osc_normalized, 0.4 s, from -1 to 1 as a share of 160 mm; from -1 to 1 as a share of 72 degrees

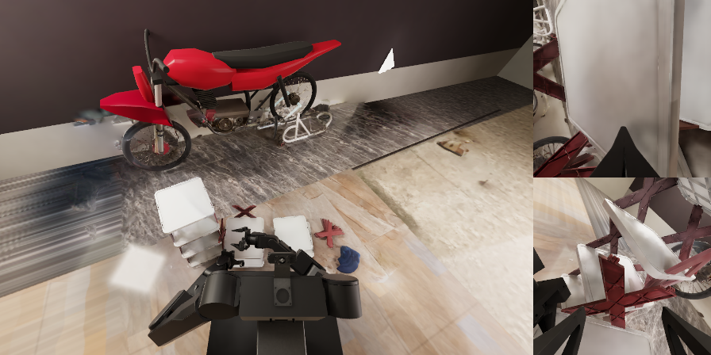R 339 225 341, 18 97 -18, 79 -4 61, 73. L 309 240 199, 74 -25 -62, -63 6 -77, 0. Camera -123 65 1420, 64 -2 -77, -1 -100 2

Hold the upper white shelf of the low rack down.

[-0.015, 0.072, -0.018, 0.002, -0.009, 0.027, -0.46, -0.008, 0.010, -0.022, 0.001, -0.002, 0.000, 1.00]
